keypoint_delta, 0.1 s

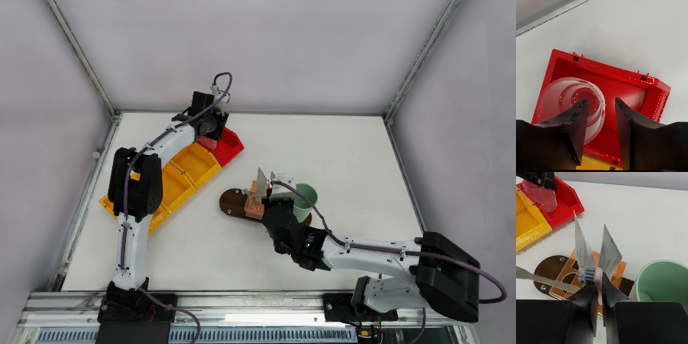R 60 695 388, -12 20 97, 99 -2 13, 5. L -133 767 685, 21 67 71, 92 11 -37, 32. Camera 862, 2 83 55, 100 -3 0

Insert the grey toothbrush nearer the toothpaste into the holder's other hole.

R498504502502497500493498499 L499513498497502499506503497
